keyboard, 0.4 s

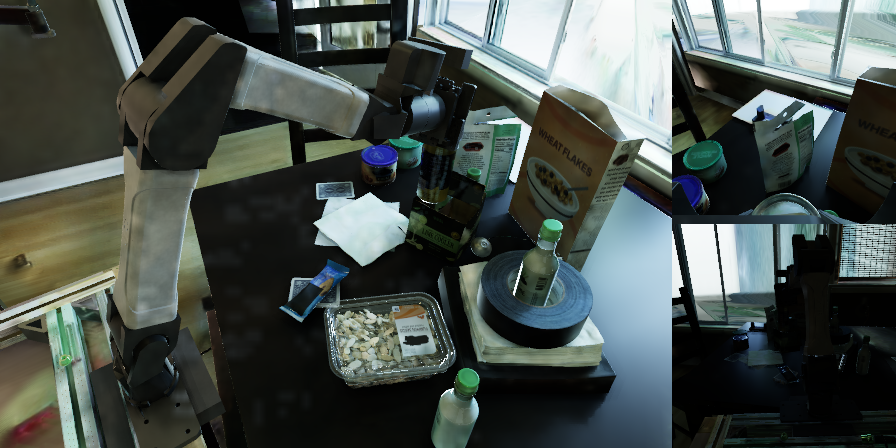R 177 390 677, 59 31 74, 78 0 -62, 49. Camera 634, -2 66 75, 100 2 0

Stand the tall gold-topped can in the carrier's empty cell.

> a3 r10 s8 i2 q1 l1 x42
